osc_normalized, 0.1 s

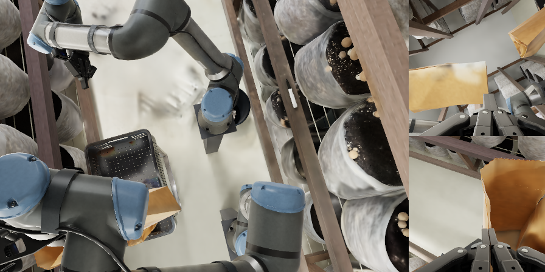R -404 -70 1567, -23 -32 -92, -40 89 -21, 2. L -448 418 1225, 1 -100 -6, 44 6 -89, 0. Camera -117 -30 2192, 4 18 -98, 97 -23 0

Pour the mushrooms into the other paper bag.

[-0.059, 0.040, -0.053, -0.009, 0.009, -0.010, 0.95, 0.000, 0.000, 0.000, 0.000, 0.000, 0.000, 1.00]
